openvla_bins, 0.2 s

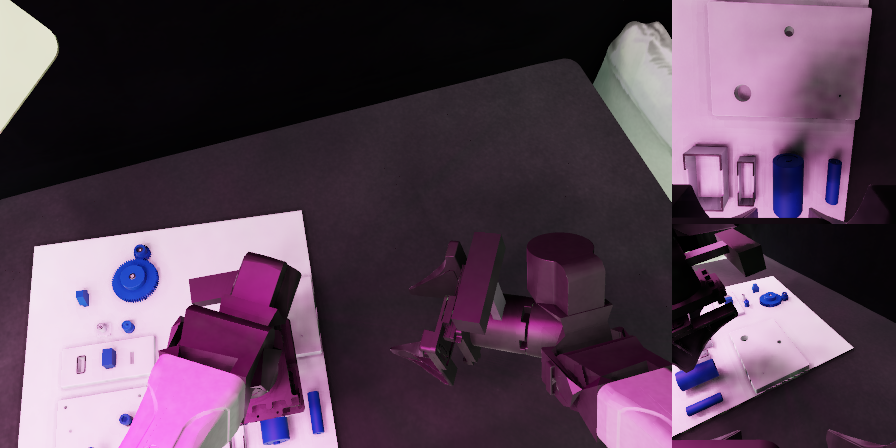R 87 114 687, -86 -8 50, 33 -84 44, 73. L -81 218 674, -2 32 95, 98 -18 8, 44. Camera 769, 1 -46 -89

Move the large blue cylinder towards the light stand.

128 128 128 128 128 128 255 128 128 128 127 129 128 151
